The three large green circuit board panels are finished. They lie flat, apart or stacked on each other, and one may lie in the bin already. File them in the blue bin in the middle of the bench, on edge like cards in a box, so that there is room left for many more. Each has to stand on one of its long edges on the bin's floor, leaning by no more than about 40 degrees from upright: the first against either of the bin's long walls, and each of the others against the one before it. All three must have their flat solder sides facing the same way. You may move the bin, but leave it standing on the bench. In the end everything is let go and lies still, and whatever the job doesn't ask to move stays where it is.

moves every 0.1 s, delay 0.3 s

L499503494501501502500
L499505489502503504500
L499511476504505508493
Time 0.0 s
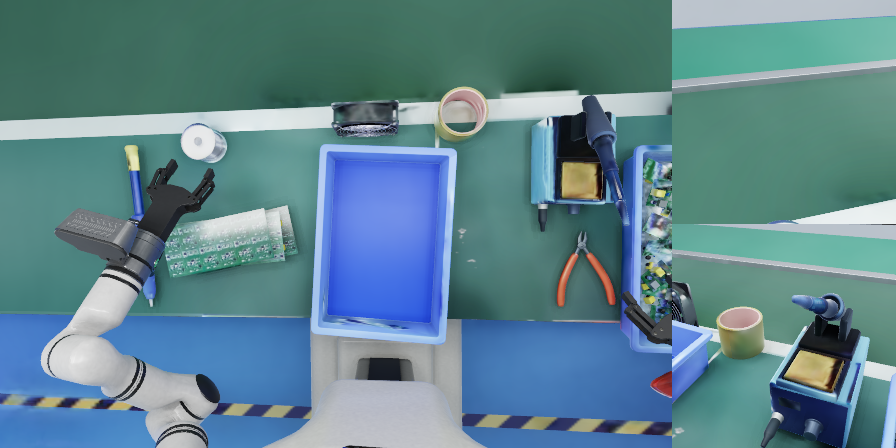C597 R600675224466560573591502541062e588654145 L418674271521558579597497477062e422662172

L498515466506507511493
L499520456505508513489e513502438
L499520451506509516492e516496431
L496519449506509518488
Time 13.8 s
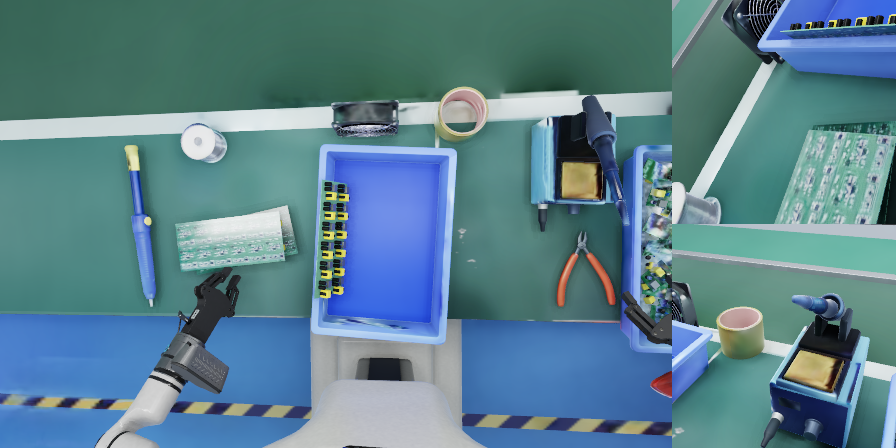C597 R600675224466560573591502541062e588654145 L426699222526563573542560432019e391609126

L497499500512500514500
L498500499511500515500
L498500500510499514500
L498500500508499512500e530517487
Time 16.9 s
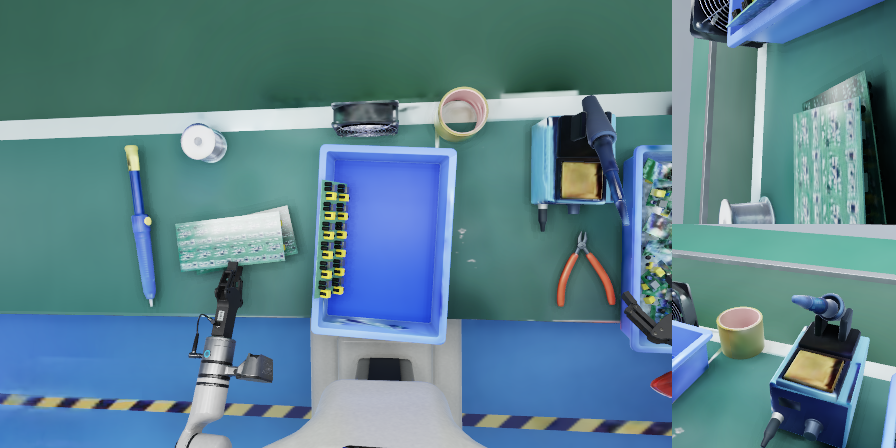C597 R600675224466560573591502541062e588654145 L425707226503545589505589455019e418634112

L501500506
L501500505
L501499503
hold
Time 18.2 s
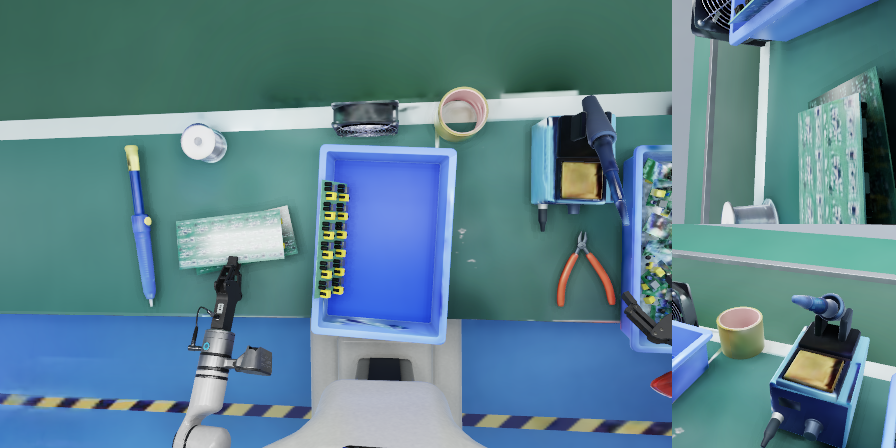C597 R600675224466560573591502541062e588654145 L425707229504545589505589455011e417635114

L499491500
L499487500
L499482499
L499478499
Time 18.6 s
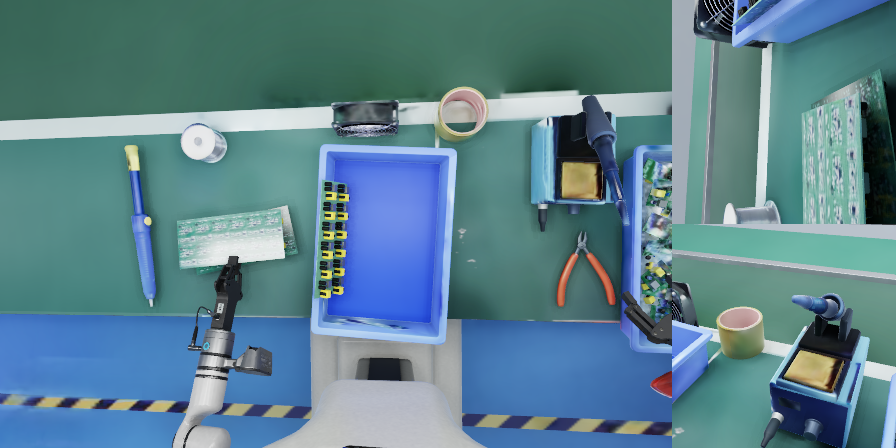C597 R600675224466560573591502541062e588654145 L425705229504545589505589455011e418635113

L498478499
L498480499
L498487499
L499492499
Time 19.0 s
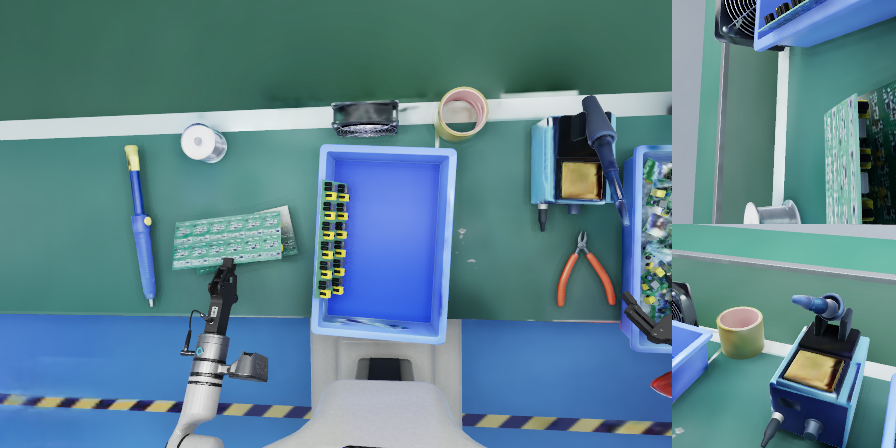C597 R600675224466560573591502541062e588654145 L425696229504545589505589455009e418631110

L499496499
L499497500
hold
hold
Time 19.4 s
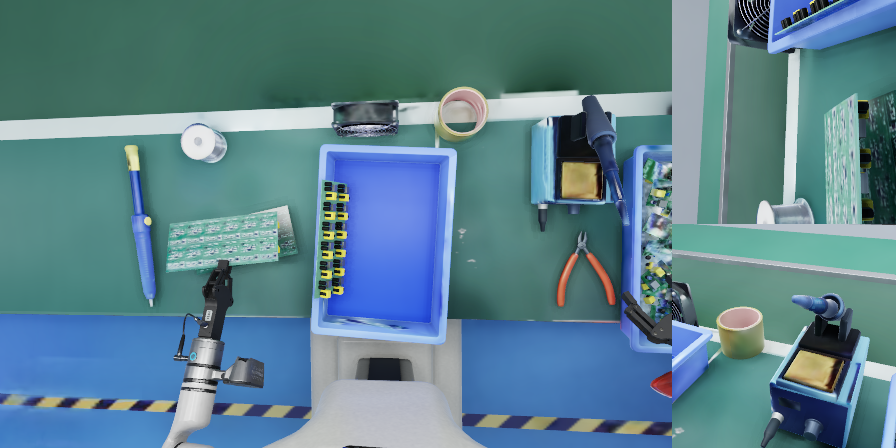C597 R600675224466560573591502541062e588654145 L425693229504545589505589455009e419628109

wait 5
L499499505499500498492
L498498510497500496492
L498494520494500492492
L498493527491500489492
L502488534489500486492
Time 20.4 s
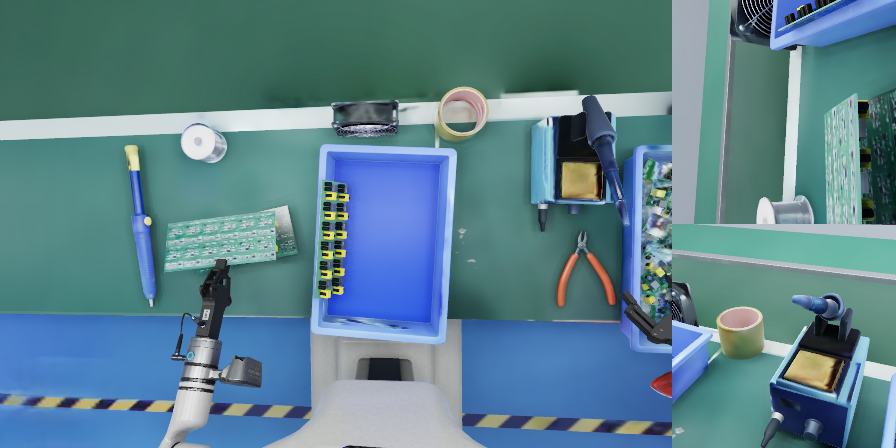C597 R600675224466560573591502541062e588654145 L424692230505547588507588453009e417630111

L505487536486500485492
L512482534485499486492
L516480530483498487492
L522476523483496490492
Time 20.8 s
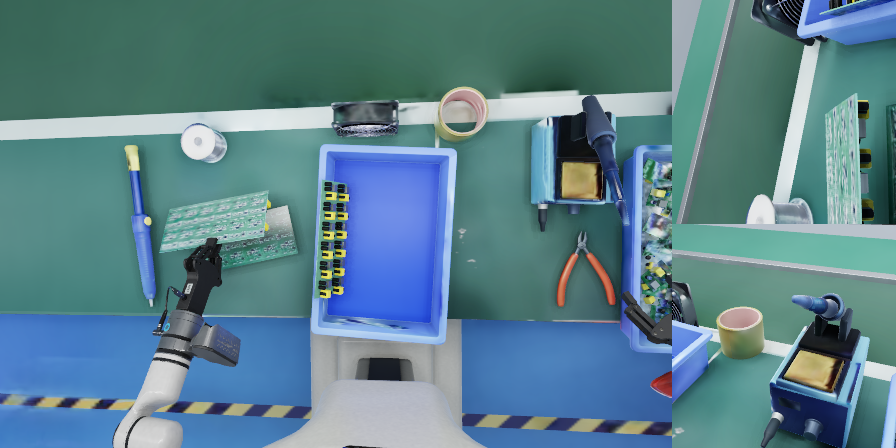C597 R600675224466560573591502541062e588654145 L421689241511558581524577441009e409637121

L524474518483495492492
L529472512483494494492
L529471508483492496492
L535470505484491497492
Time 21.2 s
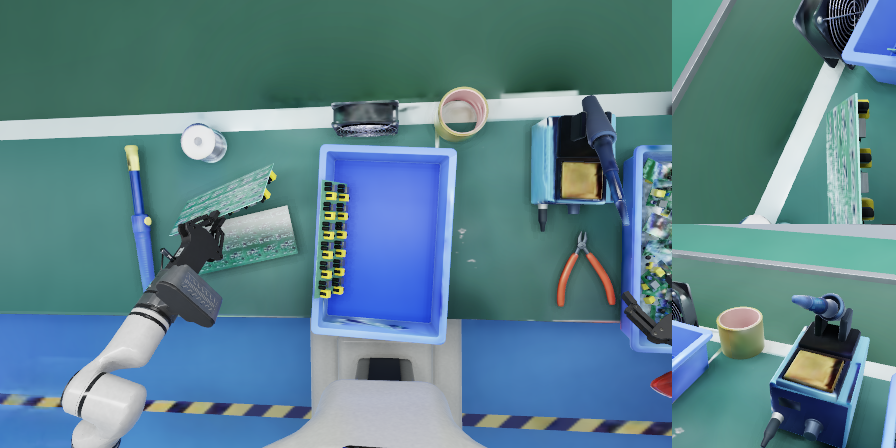C597 R600675224466560573591502541062e588654145 L428681251519573565545553428009e393640153

L538471501484489497492
L543471499485489497492e536464576
L545473497484487497492e544463565
L552477493485486497492
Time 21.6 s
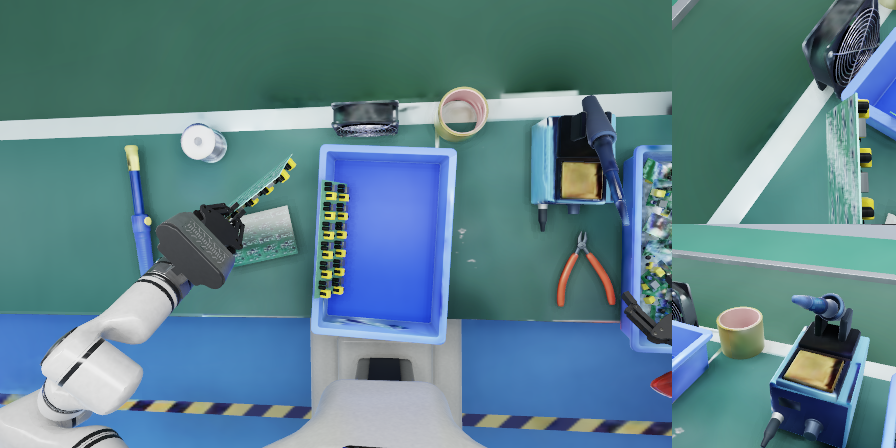C597 R600675224466560573591502541062e588654145 L441670253518586547562527426009e391627189

L553478492486486498492
L554486489486486498492e550467532
L553492487487484499492e547470523
L547504487490482498492
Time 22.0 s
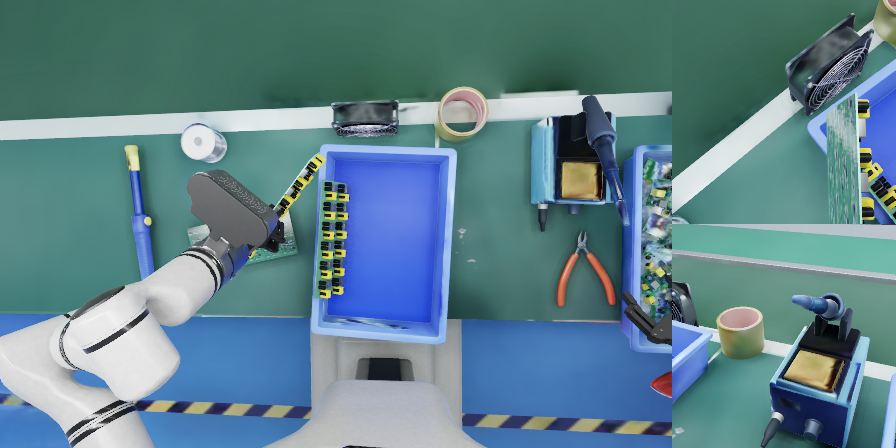C597 R600675224466560573591502541062e588654145 L460660252515594529579506439009e408613214

L543516486492482498492
L529533486493483499492
L521543488495484498492e509522500
L508550489497485498492e497528495
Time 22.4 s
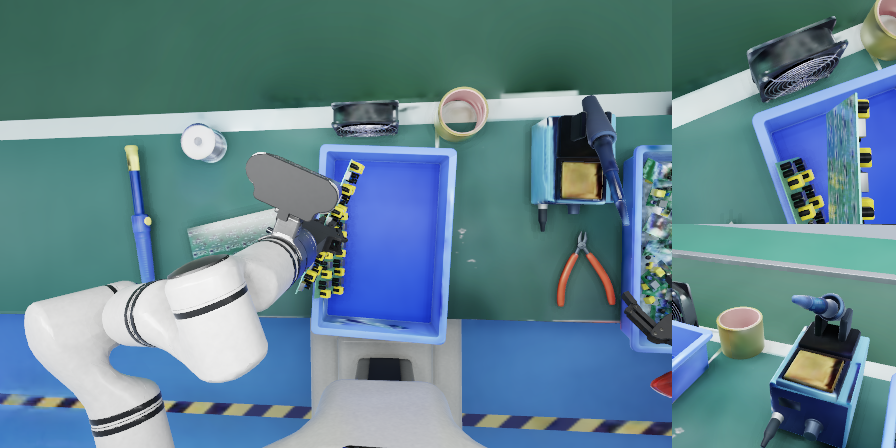C597 R600675224466560573591502541062e588654145 L482661246512598514594493468009e426607224

L501550492499488498492
L496544494499492499492
L495536496500495500492
L496524499
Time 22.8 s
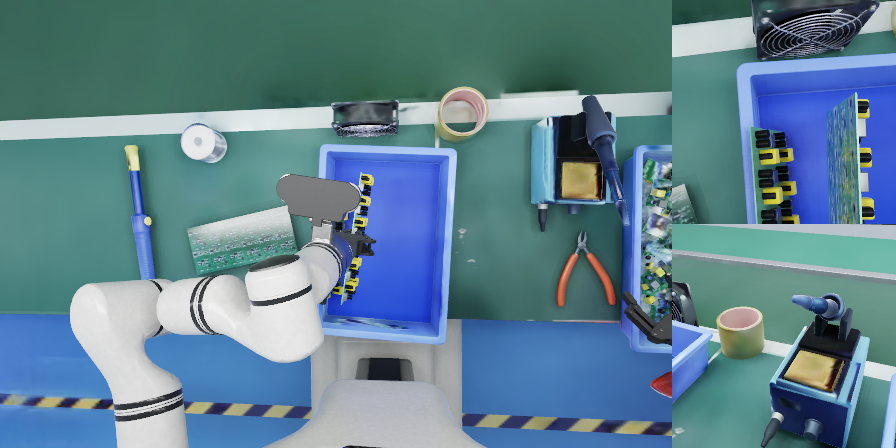C597 R600675224466560573591502541062e588654145 L487680242512598513599489489009e429616223

L498516500
L499508501
L499505500
L499503501
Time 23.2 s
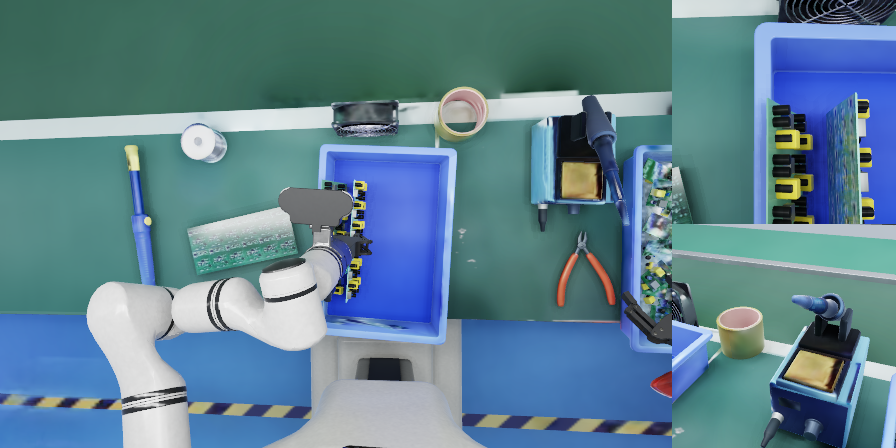C597 R600675224466560573591502541062e588654145 L486691241512598513599489493009e427624220

L499502501
hold
hold
hold
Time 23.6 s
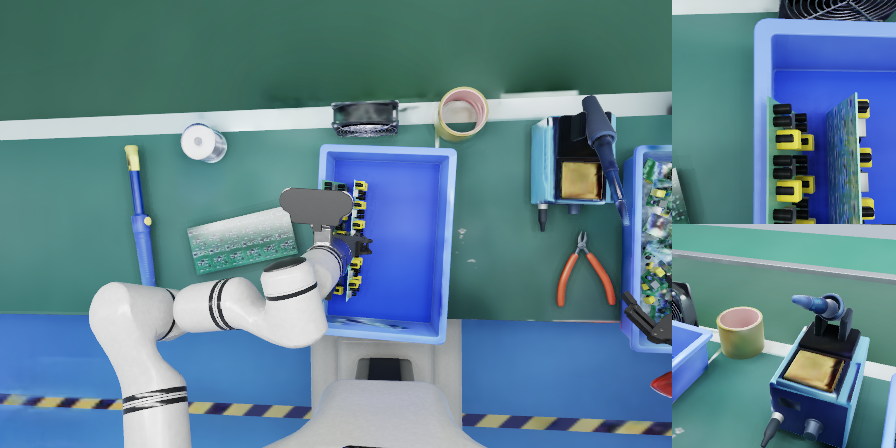C597 R600675224466560573591502541062e588654145 L486692241512598513599489493009e426625220

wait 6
L497501501
L495500501
L495501501500500500514
L496501501500500500514
L497500501500499500512
hold
hold
hold
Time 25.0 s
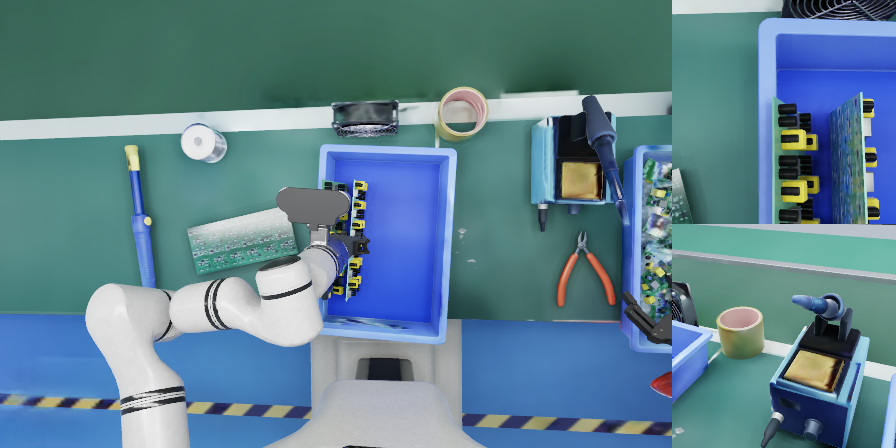C597 R600675224466560573591502541062e588654145 L485692241513598513599488493021e425625219

hold
L497500500500500503500
L495500500500500506500
L493500500501501511500
L490500500501501514500
L489498501501501514500
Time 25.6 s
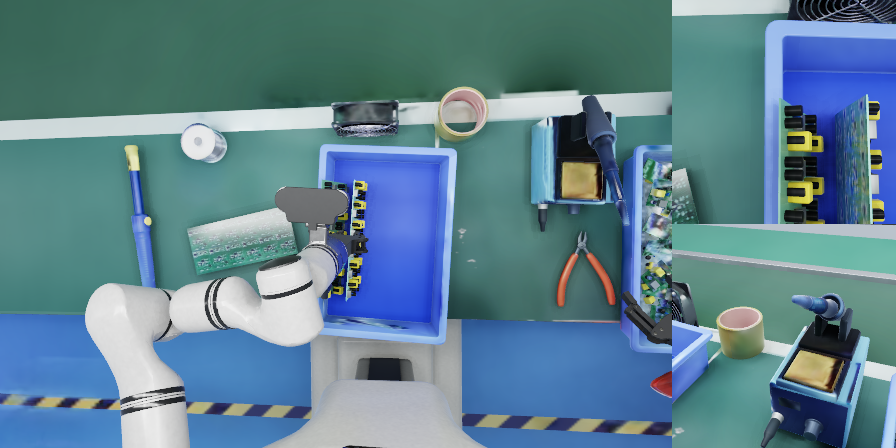C597 R600675224466560573591502541062e588654145 L483692241509599514599492494022e428624220

L488498501502501514500
L490495500501501510500
L493493500500501506500
L493488500500501503500
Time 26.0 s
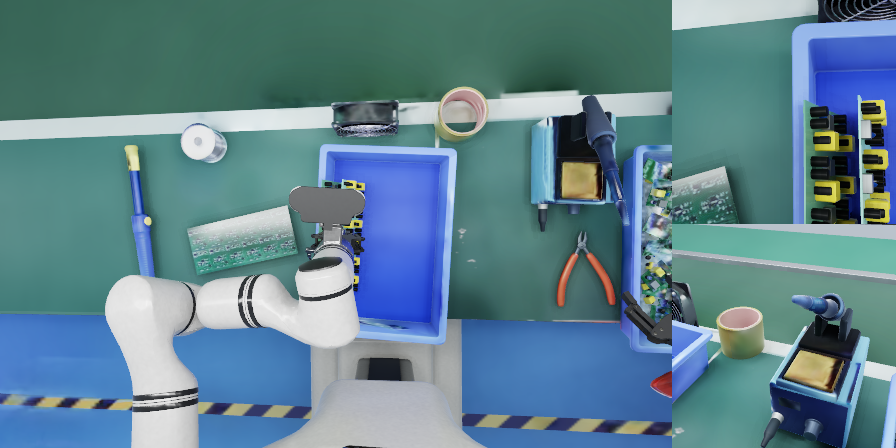C597 R600675224466560573591502541062e588654145 L478692242491599514599510494022e435621223

L494484499500502500500
L485485497500507498500e477484501
L475489495500511498500e462485498
L462497495501515496500
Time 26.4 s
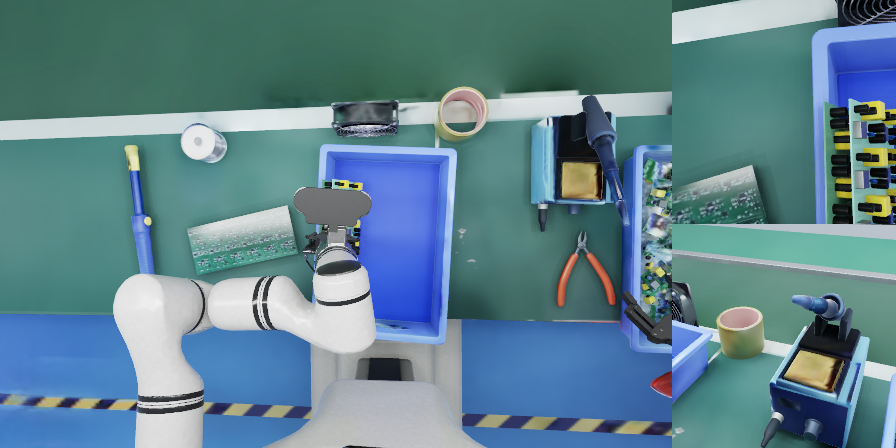C597 R600675224466560573591502541062e588654145 L475689241484598515598517493022e437618224

L456503493501520494500
L455508494502520494500
L460510496504520493500
L467512499506520492500
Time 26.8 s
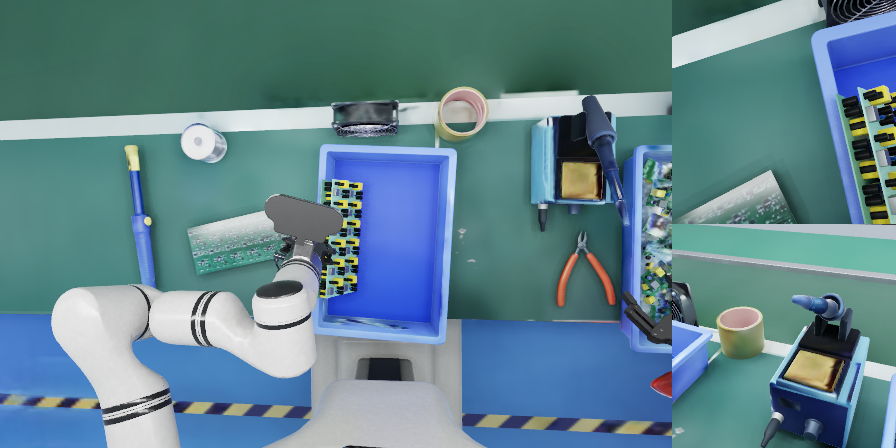C597 R600675224466560573591502541062e588654145 L465685239494598518595511471022e420614220

L472514501508519492500
L477516501510517493500
L479518499512517495500
L478518494514516497500e479511426
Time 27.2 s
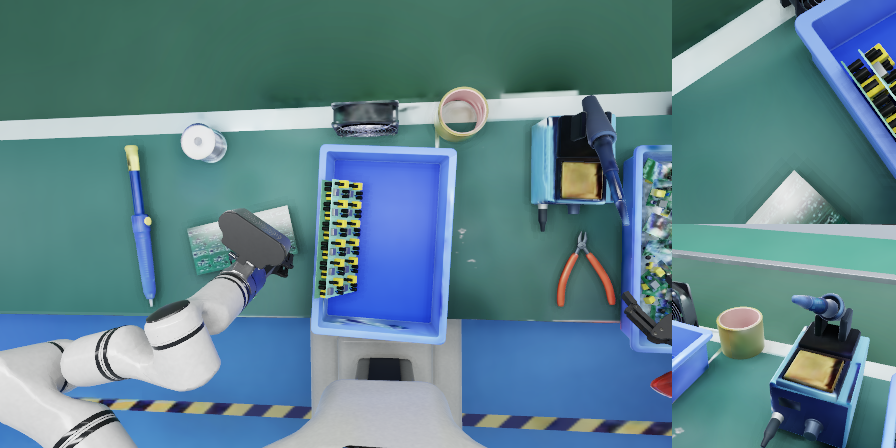C597 R600675224466560573591502541062e588654145 L451690238515595526578505437022e392617196

L475518489516514499500e486507420
L473519481517512503500
L470519477518510505500
L473516476519508508500
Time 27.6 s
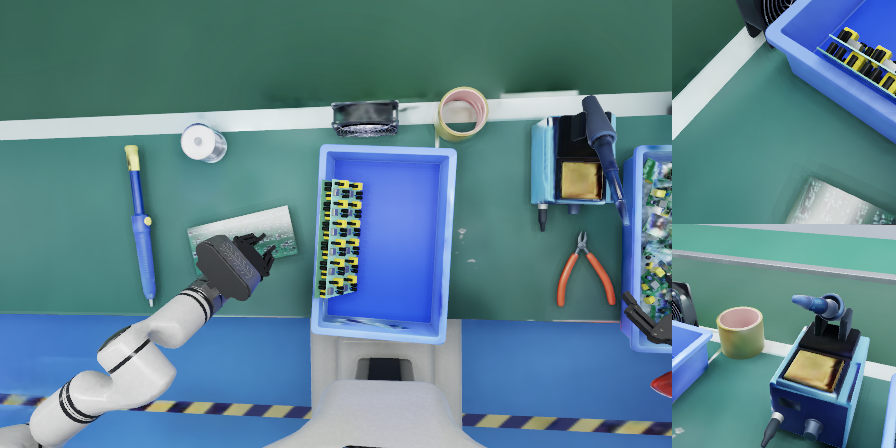C597 R600675224466560573591502541062e588654145 L443696237526588539561516422022e383620171

L475514476519506511500
L486510479519505512500
L490508483519503513500
L498505488519501514500
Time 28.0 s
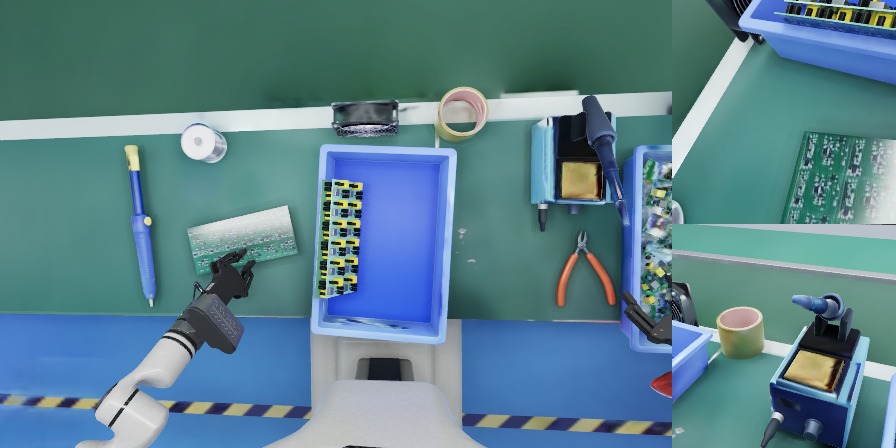C597 R600675224466560573591502541062e588654145 L432702229524578558543545422022e387620138

L502503492519500515500e571523454
L506500496517499512500
L506499498514498511500
L505498500510498508500
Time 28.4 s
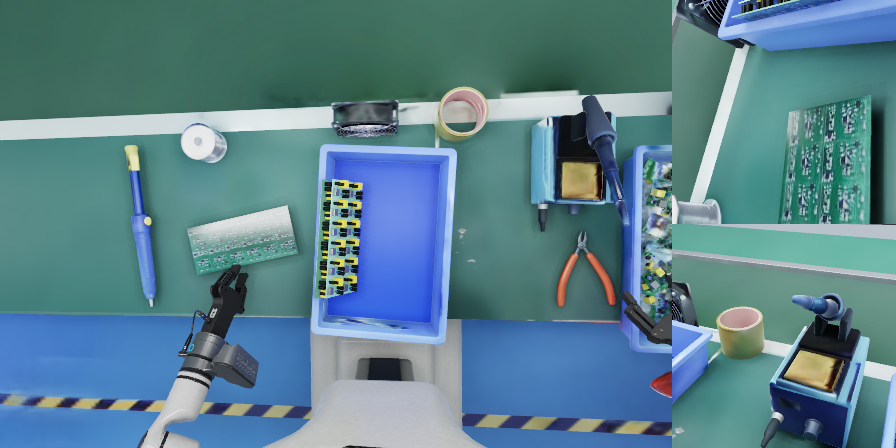C597 R600675224466560573591502541062e588654145 L428706222512563577523573436022e407625115

L504498501506498503500
L503498501503500501500
L502500500
hold
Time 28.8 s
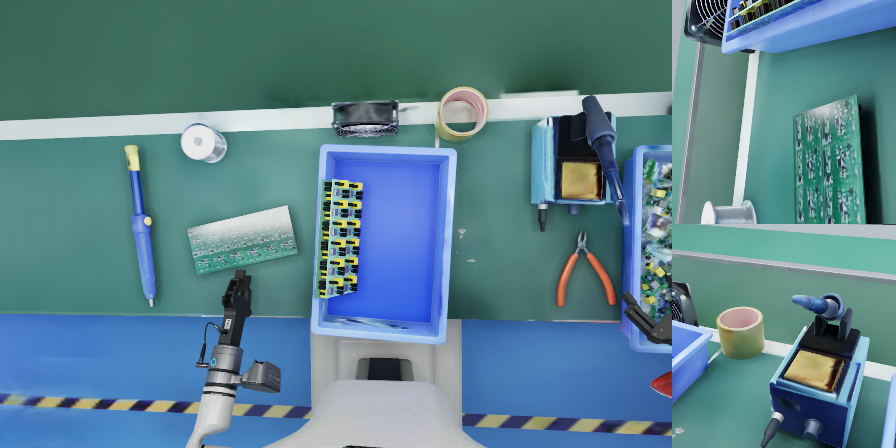C597 R600675224466560573591502541062e588654145 L430706221503550586511586450022e428631107

hold
hold
hold
hold
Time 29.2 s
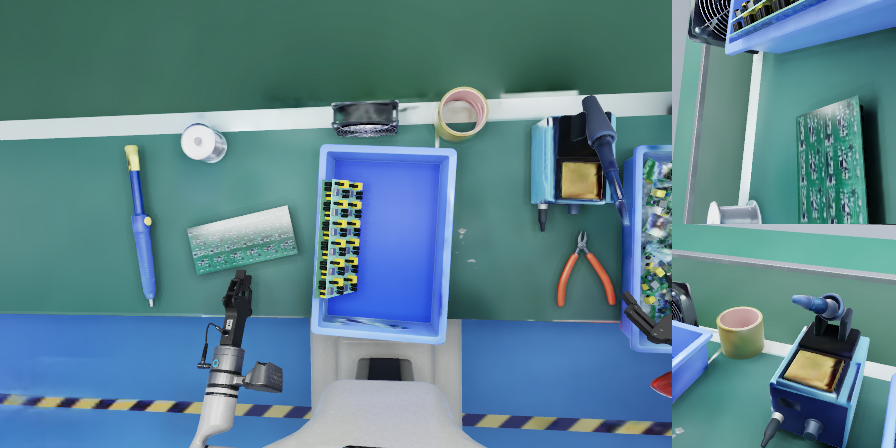C597 R600675224466560573591502541062e588654145 L430706221503549587511587451022e429632107

hold
L500502502
L500504503
L499507506
L498509509
L497509511
L497509512
L497506511
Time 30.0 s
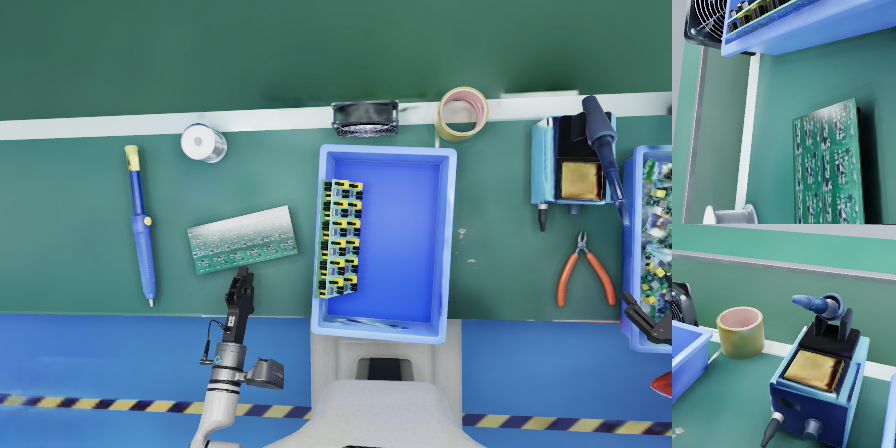C597 R600675224466560573591502541062e588654145 L430708223503549587510587451022e428634108

L497503511
L497501509
L497501508
L497500506
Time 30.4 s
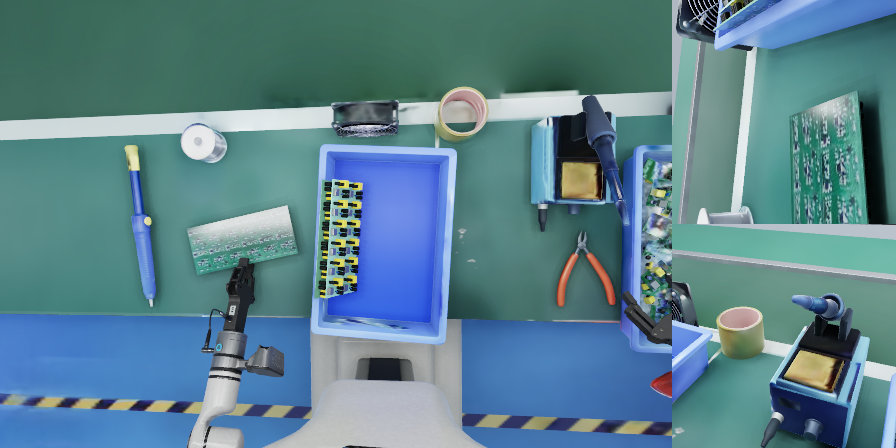C597 R600675224466560573591502541062e588654145 L429711228503549587510587451022e427639112

L498500504
L498500502500499500478
L498500501500499500478
L498499501501499501489e495499501
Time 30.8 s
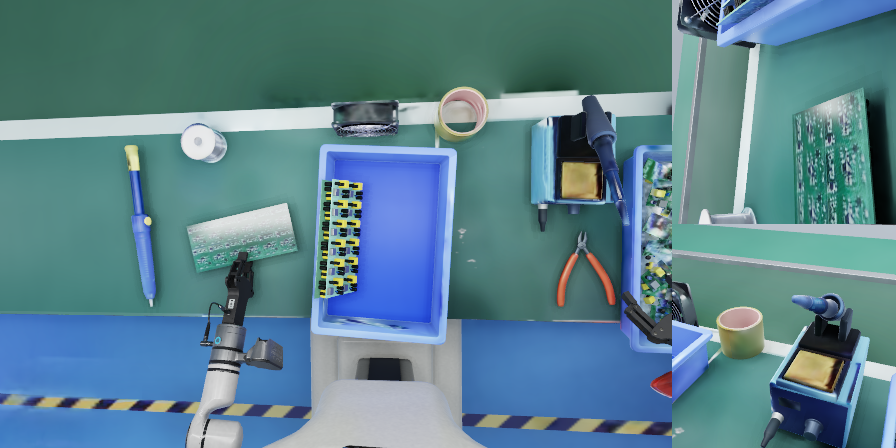C597 R600675224466560573591502541062e588654145 L429711230503549587510587451022e427640113

L498500501501499501493e495499501
L499501500500498496493
L499500499499500498494
L500499499
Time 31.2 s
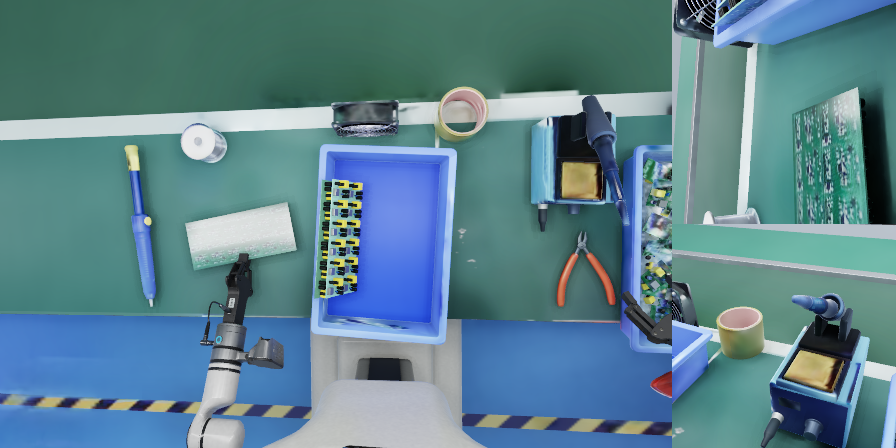C597 R600675224466560573591502541062e588654145 L429711230502548588508587452007e426640113

L500497499
L501491499
L501486500
L501482499500500500495
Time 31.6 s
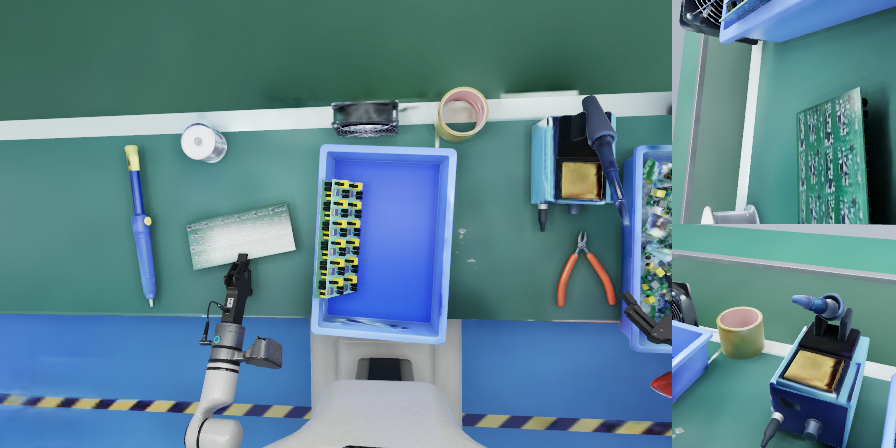C597 R600675224466560573591502541062e588654145 L428710230503549587511587451006e425639113

L501478498
L501477498
L501478498
L502484499
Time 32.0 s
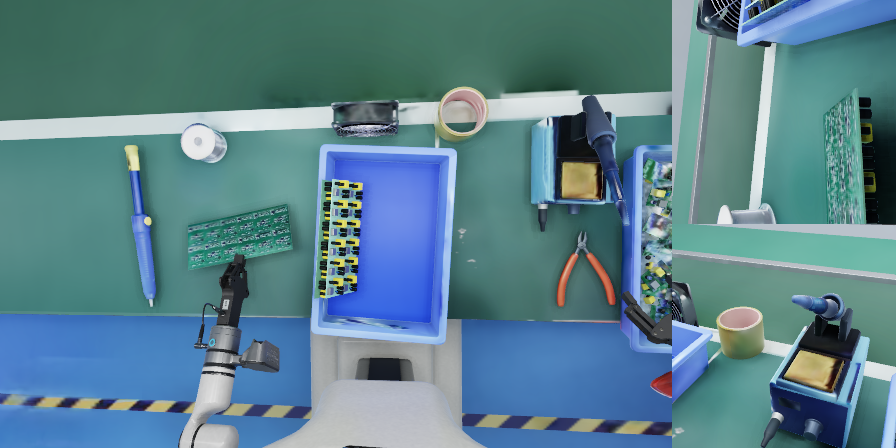C597 R600675224466560573591502541062e588654145 L428703230502549587510587452002e426637111

L503490500
L504495500
L504496501
L504498500
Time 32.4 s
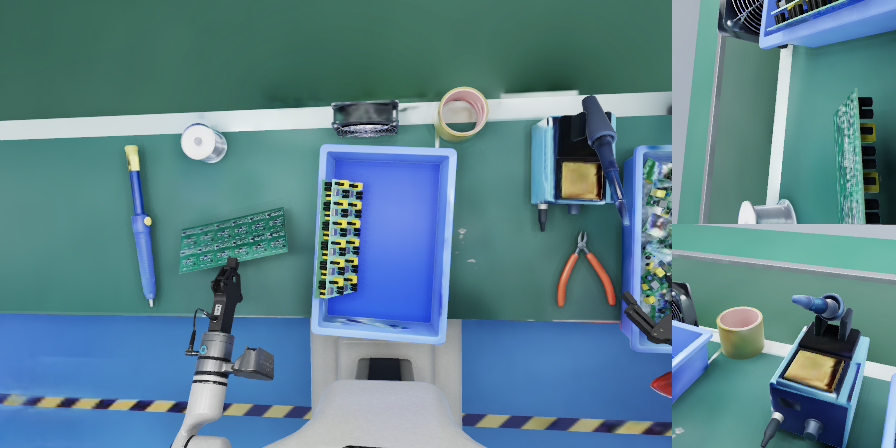C597 R600675224466560573591502541062e588654145 L428696230501549587510587451002e427634109

L504498501
L504497501
L504497501
L503497501
L502499501
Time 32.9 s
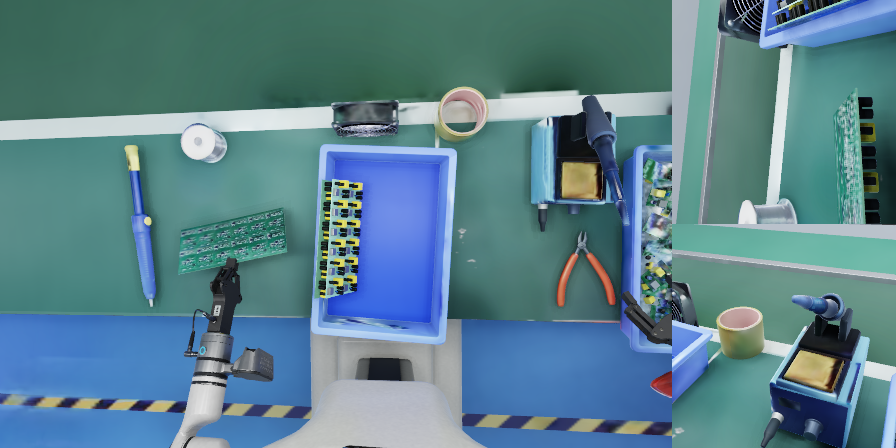C597 R600675224466560573591502541062e588654145 L428696230501549587510586451002e427633109

hold
hold
hold
hold
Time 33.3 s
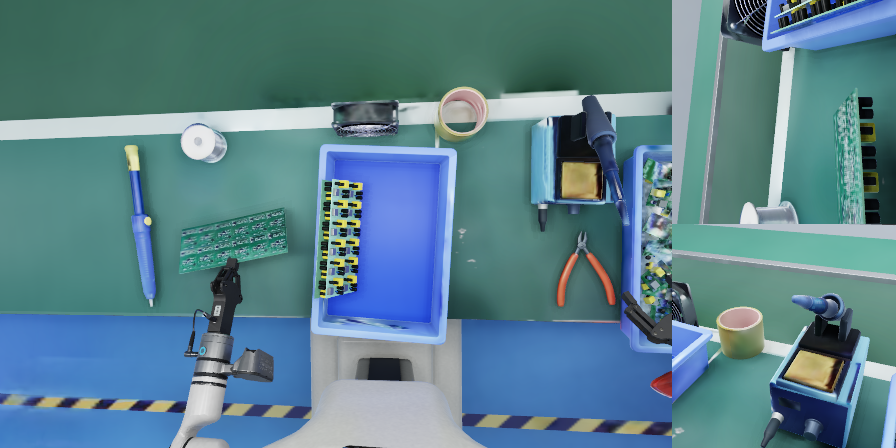C597 R600675224466560573591502541062e588654145 L428696230502549587511587451002e426633109

hold
L498499504498500498498
L495498508496501496498
L492493518493502493498
L491491525489502490498
L496485531485501487498
